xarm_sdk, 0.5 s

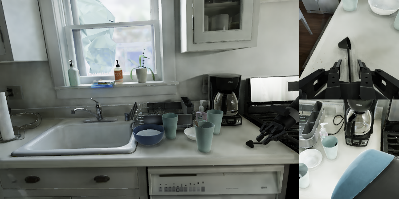R 492 -221 26, 30 70 -64, 92 -40 -1, 30. Camera 61 629 426, 86 -47 -22, -49 -87 -5
arm.set_servo_cartesian([492.5, -220.6, 26.3, -179.5, -50.0, 66.0])
arm.set_gripper_position(303)

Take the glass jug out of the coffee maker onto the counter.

arm.set_servo_cartesian([499.4, -237.4, 78.7, -179.5, -50.4, 58.7])
arm.set_gripper_position(304)
